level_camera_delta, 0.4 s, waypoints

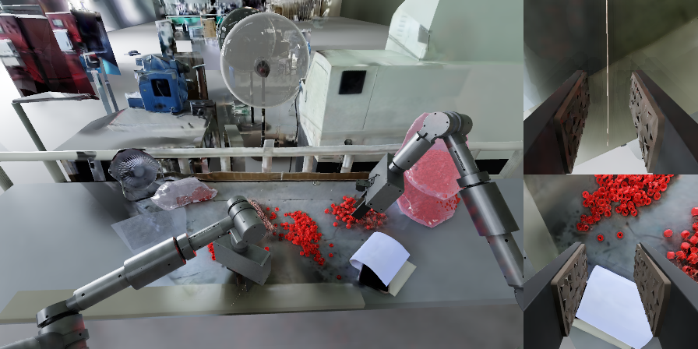R 277 493 524, -31 94 13, 39 1 92, 30. L -50 669 406, 1 100 0, 87 -1 -49, 25. Base. Camera 694, 0 58 82, 100 0 0

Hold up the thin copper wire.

R500500500500500500499 L500511499500500499499 B500500500
